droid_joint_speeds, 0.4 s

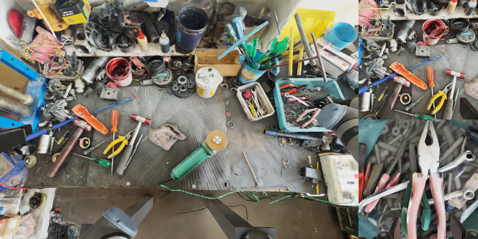R joints -110 -113 -107 -42 101 34, 538 -591 72, 20 13 -97, -78 -58 -23, 66. L joints -44 -53 -111 -86 69 42, 376 362 428, 49 -1 -87, 0 -100 1, 88. Camera 294 -10 795, 28 1 -96, 2 -100 -1

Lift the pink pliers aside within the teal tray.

[-0.01, -0.09, 0.00, 0.09, 0.01, 0.01, 0.24, 0.00, 0.00, 0.00, 0.00, 0.00, 0.00, 0.00]
